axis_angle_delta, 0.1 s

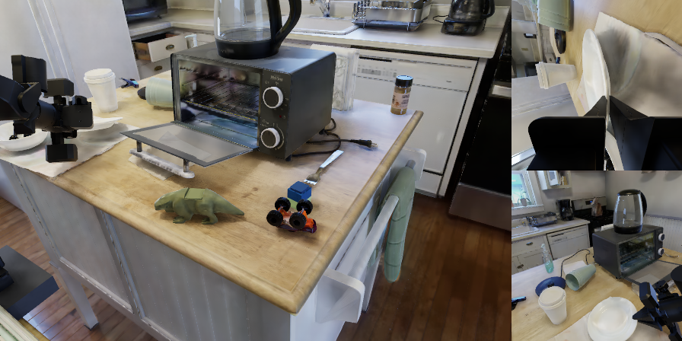R 349 241 66, 68 47 -56, -45 -33 -83, 1. Camera -68 -550 405, 71 46 -53, 52 -85 -4

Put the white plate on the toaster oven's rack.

position: 0.0 0.0 1.6; rotation: 0.59 -0.81 0.00 6.1; gripper: 0.0
